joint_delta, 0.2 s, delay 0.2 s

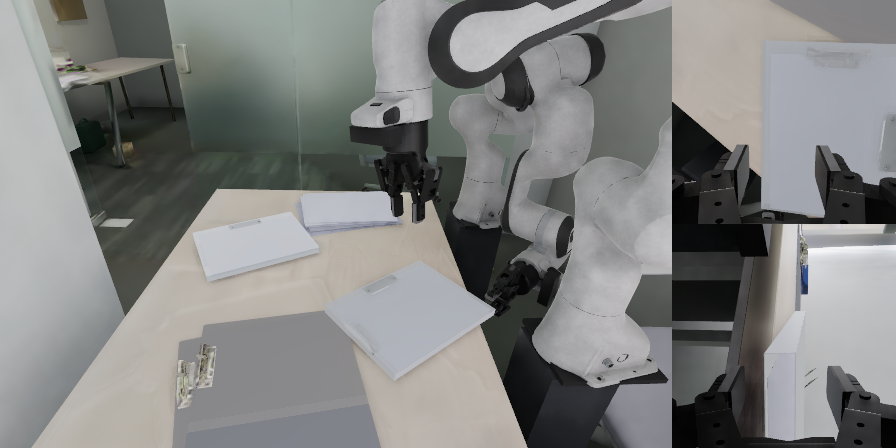R joints 77 45 22 -145 -125 78 43, 121 163 15, 79 61 -9, 7 6 100, 48. L joints -8 -29 -3 -143 6 107 -93, 359 243 311, -10 14 -99, 56 -81 -17, 40. Camera 508 851 636, -3 -86 -50, -100 4 0

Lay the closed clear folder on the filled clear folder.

R496502489509486509496500 L500500500500500500500501
